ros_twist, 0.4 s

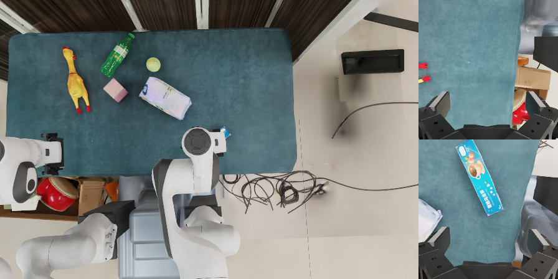R 330 -253 299, 1 3 -100, -100 -6 -1, 85. L 338 247 319, 1 1 -100, -100 0 -1, 85. Camera 279 -285 1315, 8 -1 -100, -7 -100 1

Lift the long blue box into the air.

right_twist: {linear: {x: 0.028, y: -0.043, z: -0.126}, angular: {x: 0.09, y: 0.02, z: 0.25}}
right_gripper: {position: 0.085}
left_twist: {linear: {x: 0.000, y: 0.000, z: 0.000}, angular: {x: 0.00, y: 0.00, z: 0.00}}
left_gripper: {position: 0.085}
